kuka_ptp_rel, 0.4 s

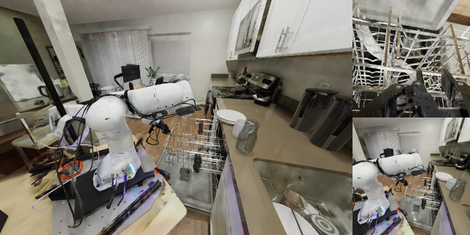R joints -25 80 62 -131 -125 83 149, 434 235 -196, 54 -40 -74, 60 80 1, 25. Camera -41 -497 405, 54 72 -45, 80 -60 0

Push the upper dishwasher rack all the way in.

PTP_REL {A1 -6.93, A2 -1.36, A3 -1.14, A4 0.31, A5 -3.76, A6 4.87, A7 -5.11}
GRIP(25.6)
